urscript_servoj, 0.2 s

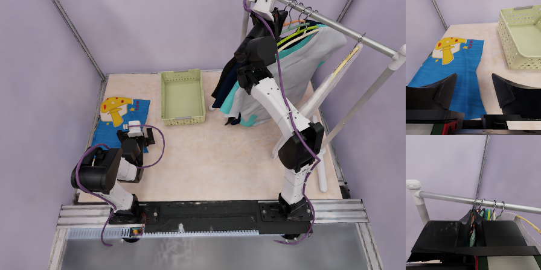R joints 28 110 115 44 60 -52, 485 -236 520, 71 -61 36, -69 -72 14, 6. L joints -5 94 9 75 -13 3, 355 314 60, 98 14 -16, 13 -99 -9, 91. Camera -145 0 937, 47 2 -88, -2 -100 -3
servoj([0.4845, 1.9270, 2.0053, 0.7599, 1.0400, -0.9118]) # right
rq_move(238) # right
servoj([-0.0940, 1.6380, 0.1646, 1.3093, -0.2277, 0.0543]) # left
rq_move(1) # left

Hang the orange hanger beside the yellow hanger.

servoj([0.5002, 1.9260, 2.0737, 0.6610, 1.0013, -0.8873]) # right
rq_move(255) # right
